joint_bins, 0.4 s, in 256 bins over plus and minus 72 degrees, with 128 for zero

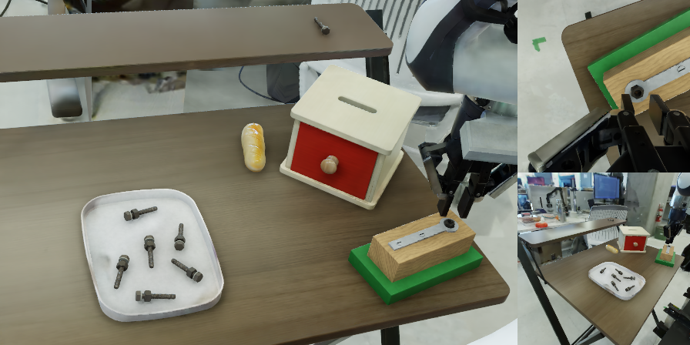R joints -31 31 8 -114 -8 146 -11, 557 -244 83, 0 0 -100, 13 99 0, 24. Camera -97 213 690, 74 -22 -63, -17 -98 15

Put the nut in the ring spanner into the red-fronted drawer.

128 129 128 128 127 129 128 65
